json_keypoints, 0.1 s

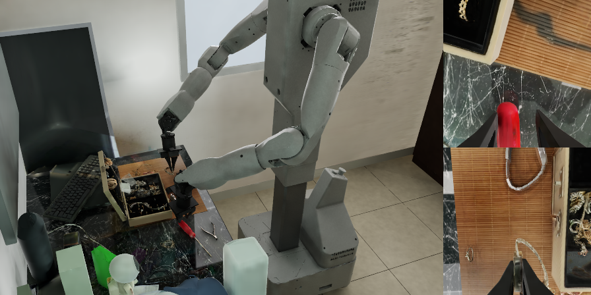R 568 -73 87, 2 34 -94, 100 -4 1, 8. L 597 197 32, 4 -14 -99, -96 -27 0, 36. Base. Camera 901 1523 1304, -28 -78 -56, -94 33 0
{"right": {"points": [566.2, -114.4, 199.8, 554.5, -72.6, 87.1, 582.2, -73.6, 87.3]}, "left": {"points": [592.2, 214.0, 151.1, 570.4, 189.3, 32.4, 623.9, 204.4, 32.4]}, "base": [0.0, 0.0, 0.000]}

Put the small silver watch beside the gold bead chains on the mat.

{"right": {"points": [554.7, -145.2, 199.3, 546.1, -104.2, 86.4, 568.1, -105.4, 86.4]}, "left": {"points": [589.0, 207.4, 174.0, 576.0, 183.8, 55.2, 616.2, 195.1, 55.9]}, "base": [0.0, 0.0, 0.001]}
